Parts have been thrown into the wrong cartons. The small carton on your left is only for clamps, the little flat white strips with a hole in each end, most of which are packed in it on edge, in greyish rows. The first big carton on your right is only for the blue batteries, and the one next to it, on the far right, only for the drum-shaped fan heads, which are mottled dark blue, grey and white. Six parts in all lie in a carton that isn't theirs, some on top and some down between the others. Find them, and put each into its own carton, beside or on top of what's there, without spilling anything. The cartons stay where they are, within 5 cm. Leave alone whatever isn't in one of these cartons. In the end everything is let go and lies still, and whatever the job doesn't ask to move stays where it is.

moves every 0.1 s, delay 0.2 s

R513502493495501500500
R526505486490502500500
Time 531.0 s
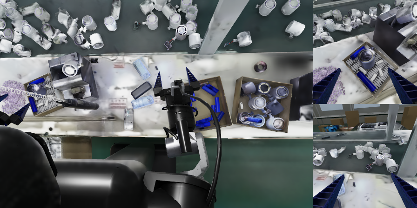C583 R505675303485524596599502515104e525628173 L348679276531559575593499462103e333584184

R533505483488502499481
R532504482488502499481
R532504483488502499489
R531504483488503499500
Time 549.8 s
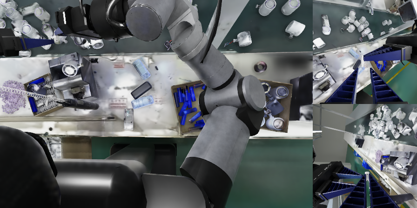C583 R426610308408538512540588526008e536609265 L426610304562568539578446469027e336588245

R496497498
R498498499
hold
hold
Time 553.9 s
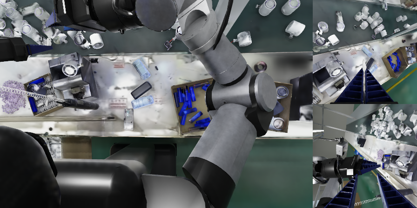C583 R432602308408538511540588527044e539604266 L411633306547578540588461473005e333592236

L435586459491502520495e492506462
L437579449490504520495e494503464
L443567446490506518495e495500468
L453553447490506515495e497498473
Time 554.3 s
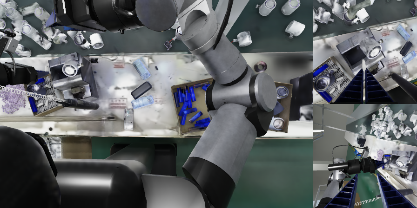C583 R432602308408538511540588527044e539604266 L388663295525591532595483473005e330595225

L465537457492505511495e498497479
L479521472495503506495e499498487
L492508488498501502495e499499494
L499502497
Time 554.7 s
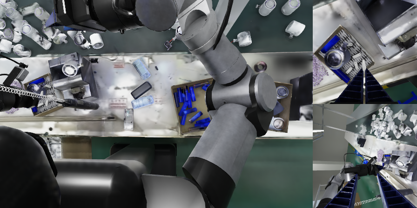C583 R432602308408538511540588527044e539604266 L370683276508598519594499466005e329594215

hold
hold
hold
L501506499
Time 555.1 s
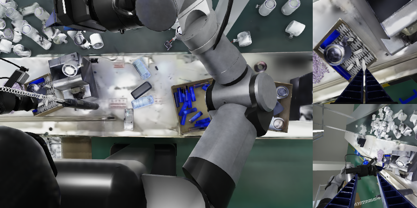C583 R432602308408538511540588527044e539604266 L369684275508598519594499465005e329595213

L501512499
L501515498
L501513499
L501514499
L501515499
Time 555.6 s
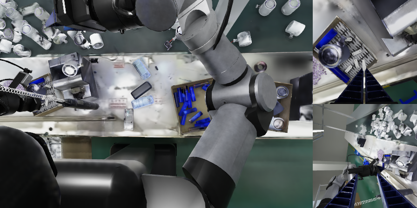C583 R432602308408538511540588527044e539604266 L369689275508598519594499465005e330598213

L501515499
L501514499
L500511500
L500511500
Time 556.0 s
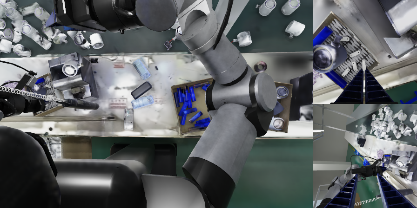C583 R432602308408538511540588527044e539604266 L370694274508598519594499465005e332602212

L500513501
L501510500
L500507500
L500507501
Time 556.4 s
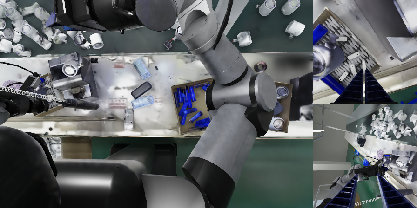C583 R432602308408538511540588527044e539604266 L370699274508598519594499465005e333605212

L500505500500500500514
L500502501500500500513
L500500501500500500509
hold
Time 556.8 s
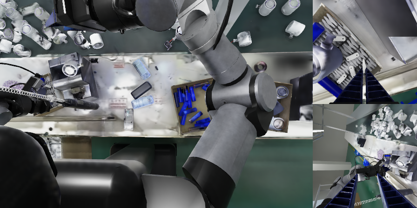C583 R432602308408538511540588527044e539604266 L370701274508598519594499465016e334606212

hold
hold
L500485500
L500471500
L493468501500507501540
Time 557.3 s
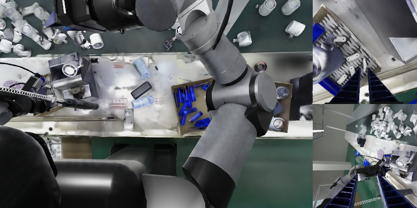C583 R432602308408538511540588527044e539604266 L370699274508598518594498466017e333603212

L488473499498515503540
L483478499497518504540
L483479500497519504530
L481481500497519504518
